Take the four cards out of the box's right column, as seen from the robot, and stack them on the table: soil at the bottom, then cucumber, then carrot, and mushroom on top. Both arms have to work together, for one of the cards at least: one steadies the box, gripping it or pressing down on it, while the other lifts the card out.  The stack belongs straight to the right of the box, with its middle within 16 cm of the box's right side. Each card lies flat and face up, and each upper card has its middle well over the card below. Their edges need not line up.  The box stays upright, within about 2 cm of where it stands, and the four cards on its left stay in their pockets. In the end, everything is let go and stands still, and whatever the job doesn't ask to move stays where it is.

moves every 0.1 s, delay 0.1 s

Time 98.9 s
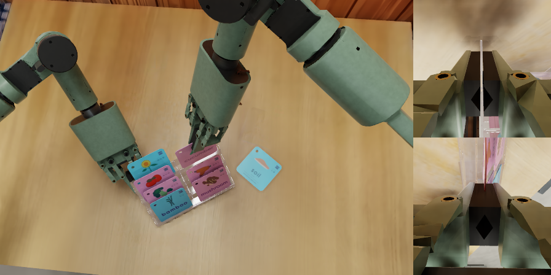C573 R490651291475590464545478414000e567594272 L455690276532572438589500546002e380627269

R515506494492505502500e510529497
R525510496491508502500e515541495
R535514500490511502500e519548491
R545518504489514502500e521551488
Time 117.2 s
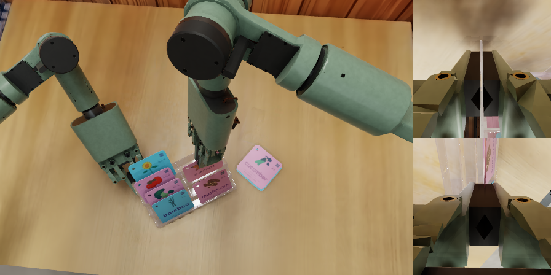C573 R492656284489594469543476413000e569588274 L456690275532572438589499546002e380627269

R509504496492506503500e508533496
R514506499491509503500e509538494
R519508503490512503500e511540492
R527512508489513502500e513542490
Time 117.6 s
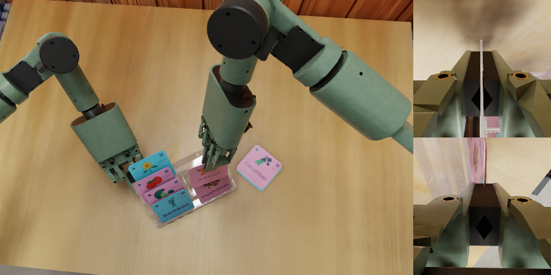C573 R497658283480589459534467412000e572602272 L456690275532572438589499546002e380627269

R533516510489515501500e513540489
R538519510489517500500e515539487
R542522509489517498500e515537486
R542523507490516497500e513531487
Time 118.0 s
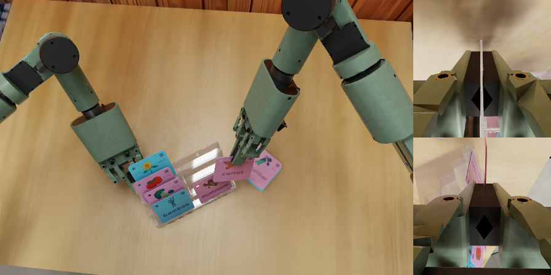C573 R511665287469582451515454413000e577618267 L456690275532572438589499546002e380627269

R539520504491514497500e512527488
R530515501493510498500e510519491
R519510500496506499500e506512494
R508504500499503499500e502505497
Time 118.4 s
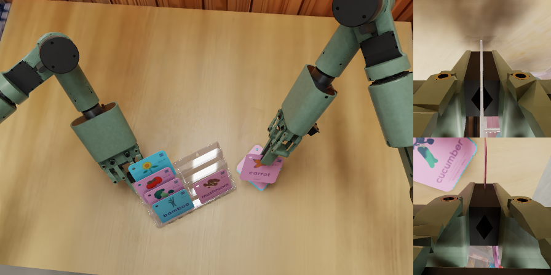C573 R525672288462577448499444417000e582627263 L456690275532572438589499546002e380627269

R502502500
hold
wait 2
R501504503495507501500
R501508506490513501500
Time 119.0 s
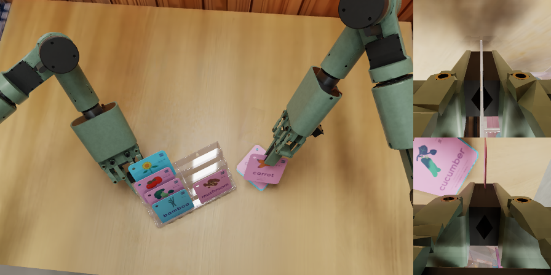C573 R527673288461576448496442419000e583629262 L456690275532572438589499546002e380627269

R503510507489515501500
R502510506489515501500
R502511505489514501500
R501511505489515501500
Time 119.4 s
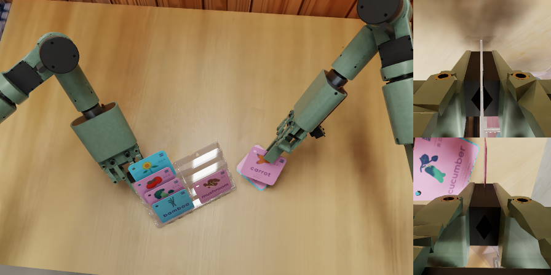C573 R527677291448567446481430432000e585631262 L456690275532572438589499546002e380627269

R501512504489515501500
R501512502489514502500e513513493
R501512502489515502500e513516491
R501513501489515501500
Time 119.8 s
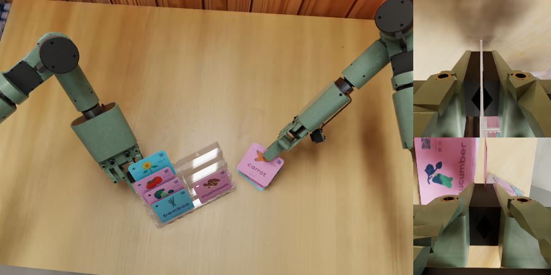C573 R527682292435556449469419450000e589635260 L456690275532572438589499546002e380627269

R500510500494508500500
R501507500
R501505501500500500514
R501505501500500500511
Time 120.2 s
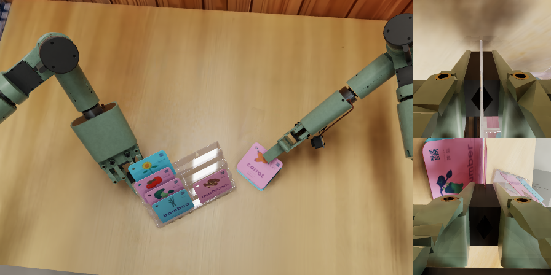C573 R528686292429552452465415460000e591639257 L456690275532572438589499546002e380627269

R502504502500501500519
R503504504500501500510
R505503505500500500509
R506502506
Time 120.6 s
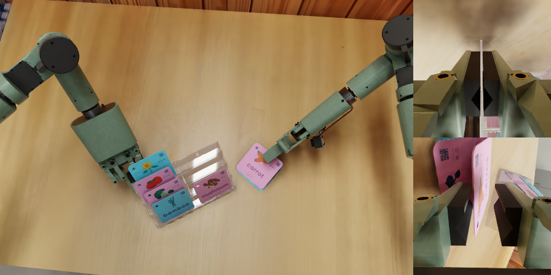C573 R529688293429552452465415460019e592638258 L456690275532572438589499546002e380627269

R507499508
R508496508
R505492505505494499509
R501489501510487499509
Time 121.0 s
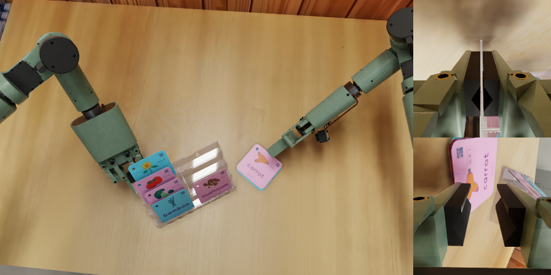C573 R531687296430553452465416458022e594636261 L456690275532572438589499546002e380627269

R499488498512486499515
R500488497512486498510
R499489495512485498507
R498489494512486499500
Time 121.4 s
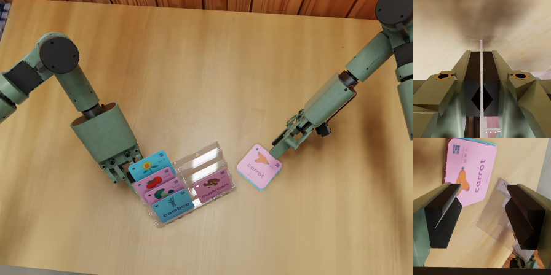C573 R531682295442563448475426438037e591632264 L456690275532572438589499546002e380627269

R498490493512486499500
R498491492512486498500
R497491492512486498500
R497492491512485499500e499500499
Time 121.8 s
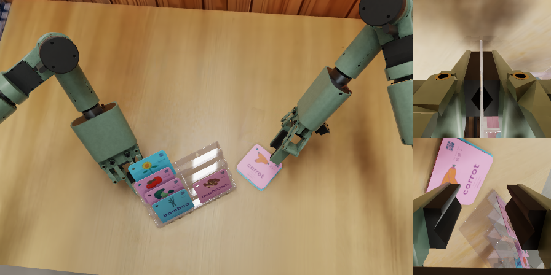C573 R530678292455574450488439421037e588631263 L456690275532572438589499546002e380627269

R497493491512485499500e501501499
R497493491512486498500
R498496495506493499500
hold
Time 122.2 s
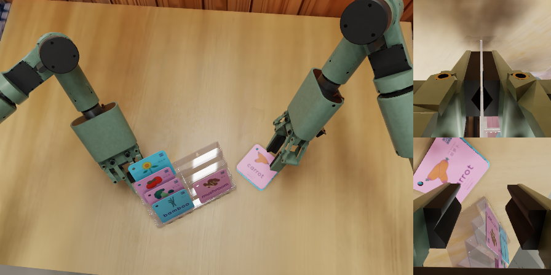C573 R529675288466583455504453412037e587631262 L456690275532572438589499546002e380627269

hold
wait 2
R493499498503497500500e495498500
R474496493508490499500e482492499
R453492486514482498500e468483498
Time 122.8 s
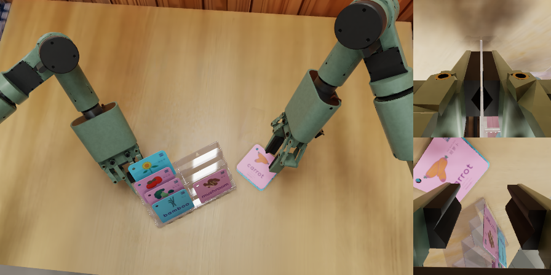C573 R526675287470585456508457410037e584630262 L456690275532572438589499546002e380627269

R441489482518477498500e460478496
R440487480520476498500e459476493
R450487483518479499500e466479493
R469491489512486499500e479487495
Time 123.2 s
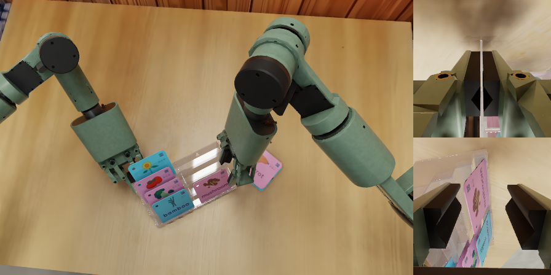C573 R503670280484595472537480409037e570623260 L456690275532572438589499546002e380627269

R488497496505495499500e492495498
R498500499
hold
hold
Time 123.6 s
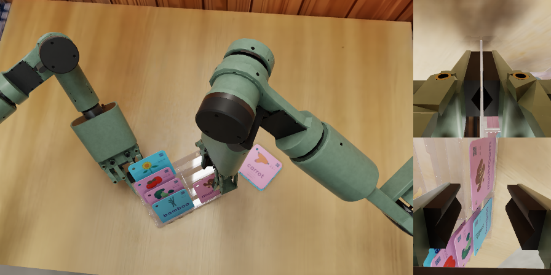C573 R497668279487597479544487411037e565619259 L456690275532572438589499546002e380627269

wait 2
R500503499
R500506499
R500507499
R500507499e512498509
R500506499e513496512
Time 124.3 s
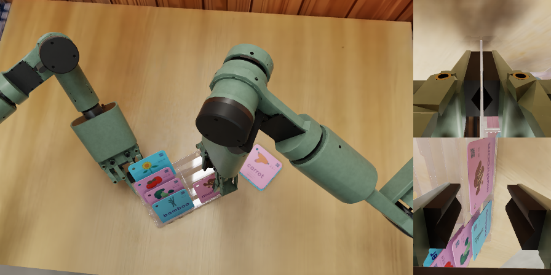C573 R497671278487597479544486411037e566620259 L456690275532572438589499546002e380627269

R501505501
R500504500
R500504499
R500504499e509496508
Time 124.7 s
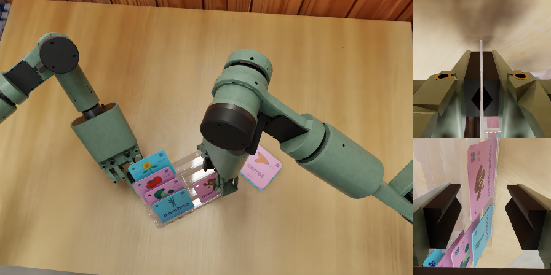C573 R497673278487597479544486411037e570619262 L456690275532572438589499546002e380627269

R500504500e510494510
R502503502
R500502500
R500502499
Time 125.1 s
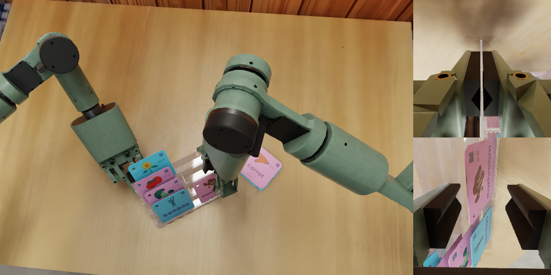C573 R497674278487597479544486411037e572618264 L456690275532572438589499546002e380627269

R500502499e506495506
R499502500e507494508
R500502501
R500502500
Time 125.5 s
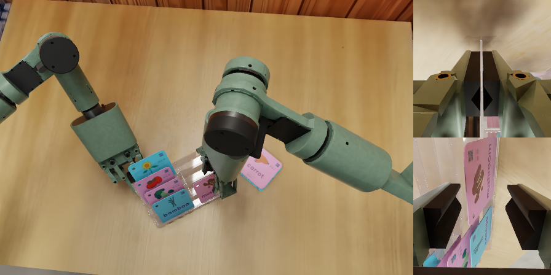C573 R497675278487597479544486411037e574617265 L456690275532572438589499546002e380627269

R500502499
R500503499
R500503499e506494507
R500502500e507493508
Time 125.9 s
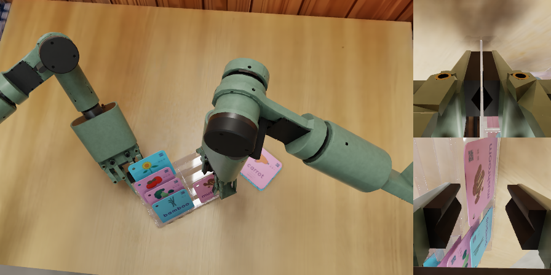C573 R497676277487597479544486411037e574617265 L456690275532572438589499546002e380627269

R500501501
R499502500
hold
hold
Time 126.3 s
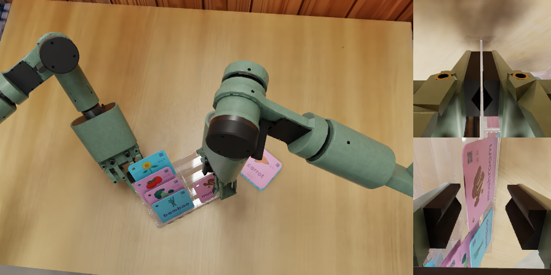C573 R497677277487597479544486411037e575616267 L456690275532572438589499546002e380627269

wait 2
R500501500
R500502501500499500500
R501501498500499500491
R503499494500500500491
R503500494499500500483e508498505
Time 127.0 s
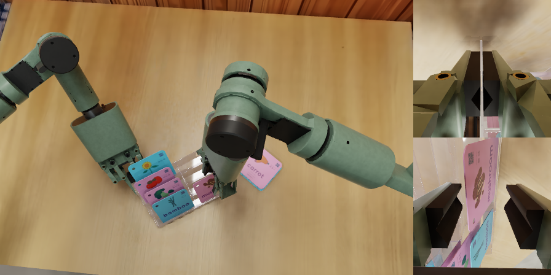C573 R497677277487597479545487412031e576616267 L456690275532572438589499546002e380627269

R503501495499500500491e507495506
R502501499498500499486
R500502501496500497493
R499500501497500498487
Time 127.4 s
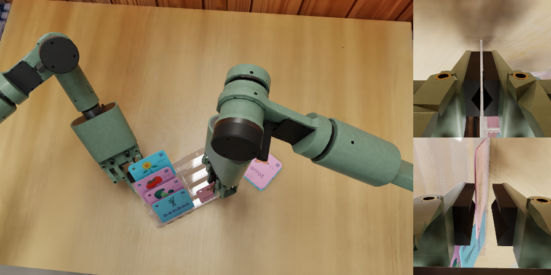C573 R498678275489596476544483412011e577615268 L456690275532572438589499546002e380627269

R500499500499500500494
hold
hold
hold
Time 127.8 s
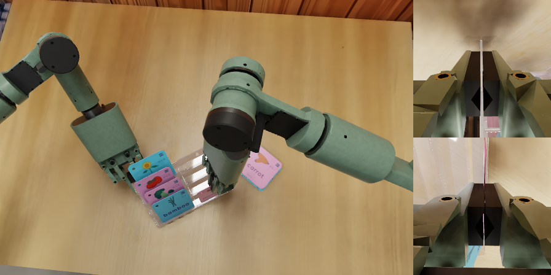C573 R498678275490596474544481412001e575613268 L456690275532572438589499546002e380627269

R499494501
R498489502
R498487503
R498486503e501485508
R499486503e501484508
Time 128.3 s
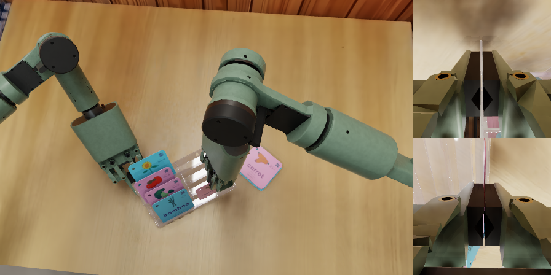C573 R497673276489596474544481412001e575611269 L456690275532572438589499546002e380627269

R499486503
R499487504
R498486503
R498486502
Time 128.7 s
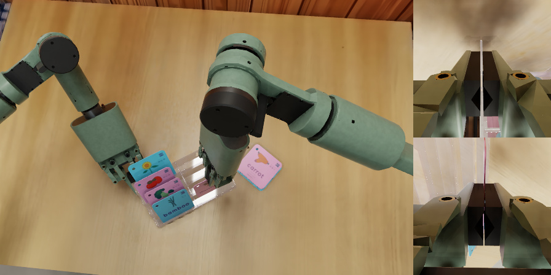C573 R497668277489596474544481412001e575606272 L456690275532572438589499546002e380627269

R498487503
R499493502e501490504
R500498500e503493504
hold
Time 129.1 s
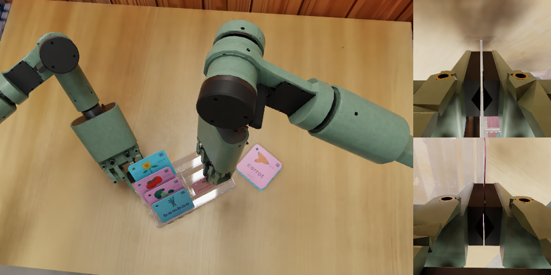C573 R496664278489596474545481413001e574602273 L456690275532572438589499546002e380627269

hold
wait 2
R500499501e500502499
R501498502498503501500e501508498
R503498503495507503500e503516495
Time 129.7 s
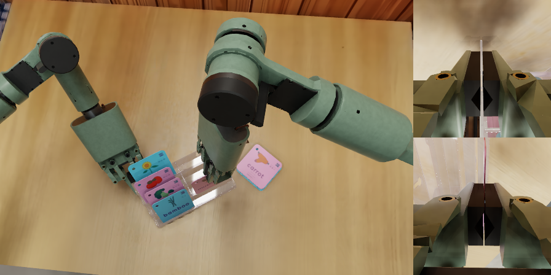C573 R496663278488596474544481412001e574603273 L456690275532572438589499546002e380627269

R507499506492510503500e504524493
R512501509490512503500e504527490
R518503511488515503500e505530489
R526508512487517502500e507532487
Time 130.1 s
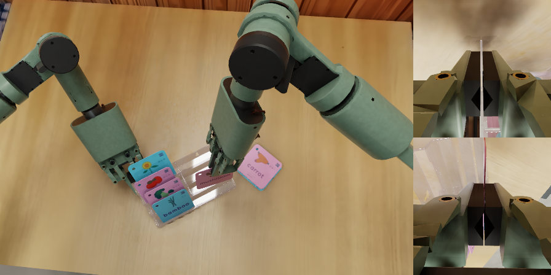C573 R500662282479591465531472409001e576612270 L456690275532572438589499546002e380627269

R531511511486518502500e508531486
R535516508485517500500e508529486
R537519505486516499500e508525487
R534518502488514499500e508523488
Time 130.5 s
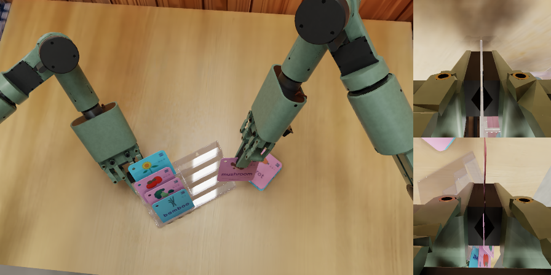C573 R513667286467582454508454412001e578624264 L456690275532572438589499546002e380627269

R527515499490511499500e506517490
R516509498494506499500e503510494
R507503499497502500500e501503498
R502501500
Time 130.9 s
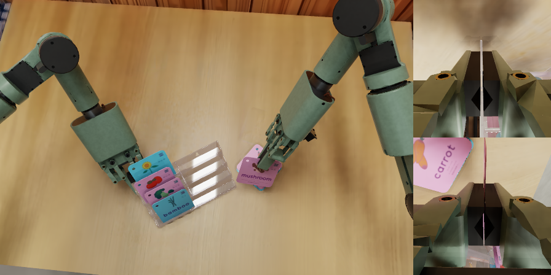C573 R523673286461577449496444418001e581630261 L456690275532572438589499546002e380627269

hold
hold
hold
R503504503496507500500
R505507507491513501500
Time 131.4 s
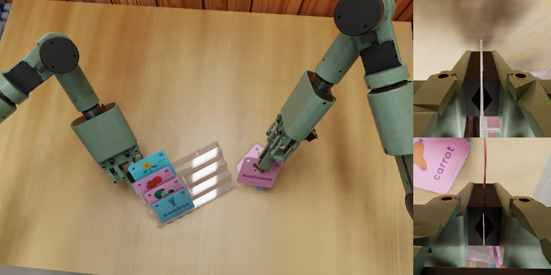C573 R523673286460576449495442419001e581630261 L456690275532572438589499546002e380627269

R506509507489514501500
R506509508489514501500
R505510507489514501500
R504511506488515501500
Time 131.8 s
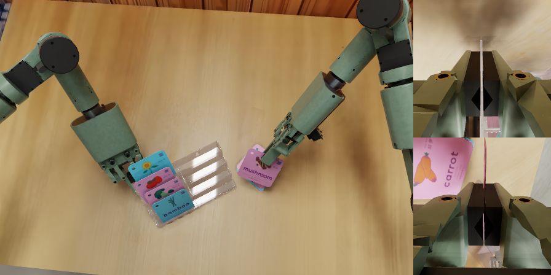C573 R526676290448567447480430431001e585632261 L456690275532572438589499546002e380627269

R503512505489514501500e515511497
R503512504489514502500e516512495
R503513503489514502500
R502514502489515501500
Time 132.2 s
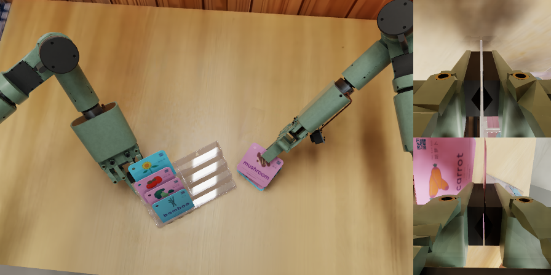C573 R527681292435556449469419450001e590636259 L456690275532572438589499546002e380627269

R501510500494508500500
R500507499
R500505500500500500514 L500500500500500500514
R501505501499500500511 L500500500500500500509
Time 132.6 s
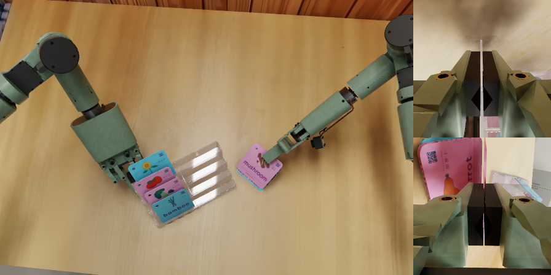C573 R528685292429552452465416460001e591640257 L456690275532572438589499546002e380627269

R502505502500500500518 L500500500500500500517
R503504504500500500510 L500500500500500500510
R505503505500500500509 L500500500500500500517
R506501507 L500500500500500500512
